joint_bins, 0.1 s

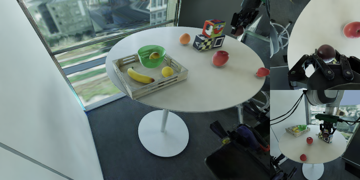R joints -17 23 -9 -107 8 128 -24, 573 -258 129, -1 5 -100, 9 99 5, 55. Camera 152 530 448, 66 -25 -71, -43 -90 -8

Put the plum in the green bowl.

136 127 128 127 128 127 142 44
